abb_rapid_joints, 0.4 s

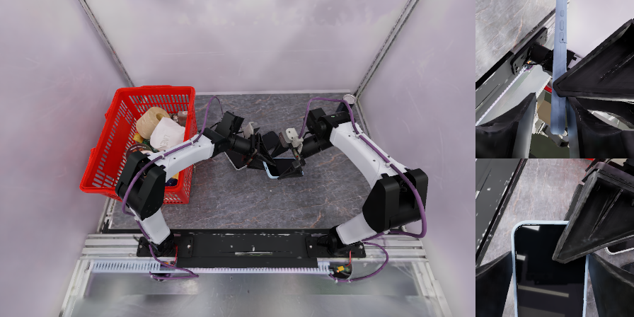R joints 15 91 75 -75 -67 -92, 227 -91 203, -25 88 -39, 96 29 3, 75. L joints -38 102 74 -18 50 -62, 243 -71 189, -11 -88 -45, 13 -47 88, 29. Camera -109 17 851, 49 3 -87, 1 -100 -3
T_ROB_R: MoveAbsJ [15.2,90.7,75.3,-74.8,-66.7,-91.8], vmax, fine, tool0;
T_ROB_R: g_MoveTo 75.0;
T_ROB_L: MoveAbsJ [-37.9,102.4,74.2,-17.6,49.9,-62.0], vmax, fine, tool0;
T_ROB_L: g_MoveTo 28.7;

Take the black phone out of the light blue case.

T_ROB_R: MoveAbsJ [15.2,90.7,75.3,-74.8,-66.5,-91.8], vmax, fine, tool0;
T_ROB_R: g_MoveTo 34.2;
T_ROB_L: MoveAbsJ [-38.2,102.5,75.0,-17.7,50.1,-61.7], vmax, fine, tool0;
T_ROB_L: g_MoveTo 27.9;
